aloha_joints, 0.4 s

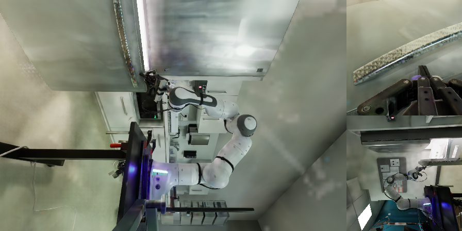R joints 9 44 9 -132 15 201 30, 554 159 -60, 40 12 -91, 47 83 32, 0. Camera -10 835 131, 40 -92 0, 0 0 100
[0.161, 0.765, 0.152, -2.312, 0.254, 3.509, 0.527, 0.00]

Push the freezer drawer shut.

[0.087, 0.922, 0.120, -2.098, 0.193, 3.591, 0.495, 0.00]
